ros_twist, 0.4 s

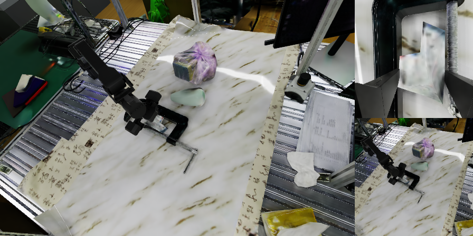R -521 8 35, -23 -24 -94, -15 97 -21, 57. Camera -968 161 686, 48 -28 -83, -71 -68 -18

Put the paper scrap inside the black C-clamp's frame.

twist: {linear: {x: 0.000, y: -0.002, z: 0.001}, angular: {x: -0.01, y: 0.00, z: 0.00}}
gripper: {position: 0.070}
